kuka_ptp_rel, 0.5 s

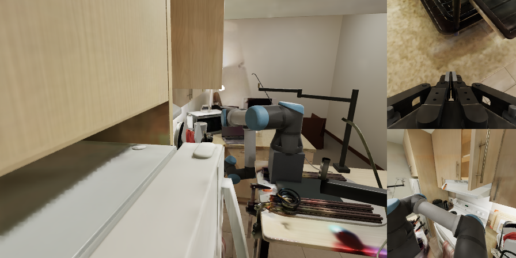R joints -247 12 87 -215 -69 -32, 415 -425 22, 49 -26 -84, -49 -87 -2, 1. Camera 254 1135 883, 19 -95 -26, -98 -19 0

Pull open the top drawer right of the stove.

PTP_REL {A1 -12.48, A2 7.82, A3 -13.96, A4 34.07, A5 22.37, A6 -44.23}
GRIP(0.0)
